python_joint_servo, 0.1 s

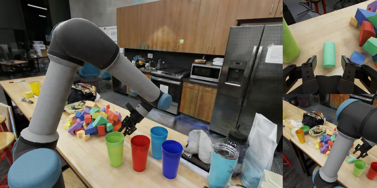R joints -203 -65 104 -86 -77 -166, 434 20 75, -52 47 -71, 67 74 0, 52. Camera -145 -393 562, 84 42 -33, 46 -89 2
arm.servo_j([-3.549, -1.137, 1.821, -1.499, -1.343, -2.905])
arm.gripper.move(0.052)

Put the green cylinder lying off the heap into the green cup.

arm.servo_j([-3.545, -1.123, 1.850, -1.543, -1.340, -2.902])
